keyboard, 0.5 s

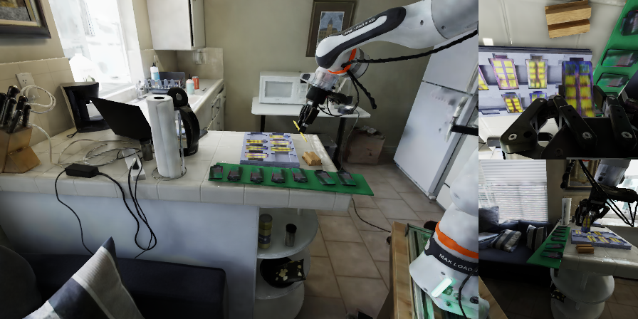R 249 315 900, -36 93 -12, 0 -13 -99, 48. Camera 460, 0 45 89, 100 -1 0

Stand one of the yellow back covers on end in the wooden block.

> d40 f8 w5 k3 q1 j20 x40
